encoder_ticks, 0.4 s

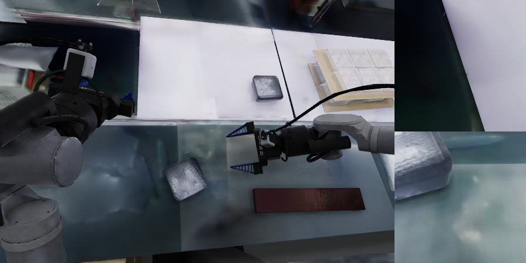R joints -67 -53 104 -80 -9 -35 -47, 327 -31 56, -1 89 -45, 100 1 -1, 103. L joints -3 29 24 -127 47 73 101, 442 327 226, 81 -19 -56, -24 -97 -1, 103. Camera 144 204 696, 36 -18 -92, -6 -98 17
1289,1448,3236,1137,1944,1647,1512,103,2017,2375,2327,606,2580,2875,3194,103

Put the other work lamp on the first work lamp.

1263,1528,3242,1229,2042,1551,1565,103,2017,2375,2327,606,2580,2875,3194,103
